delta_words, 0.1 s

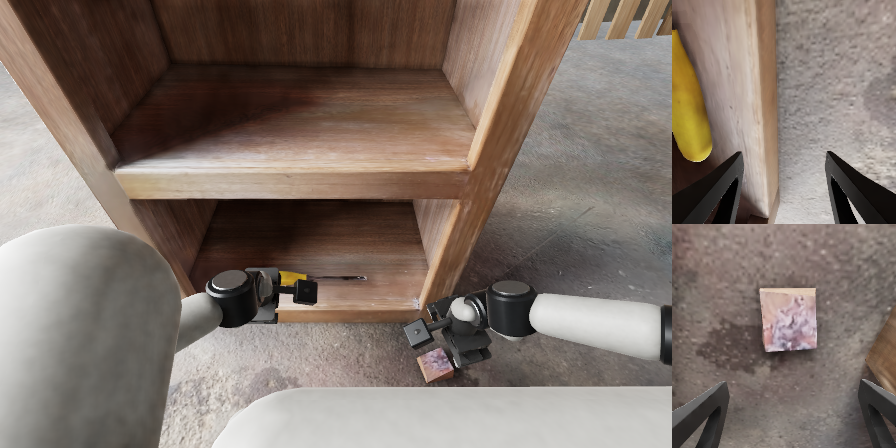R 233 654 303, 1 100 1, -27 -1 96, 83. L -144 621 365, 0 97 23, 1 23 -97, 52. Base. Camera 770, 0 71 70, 100 0 0

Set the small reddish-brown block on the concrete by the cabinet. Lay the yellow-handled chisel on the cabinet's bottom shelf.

R left 1 near 1 open 1 L near 1 tipaway 0 open 1 B500500500
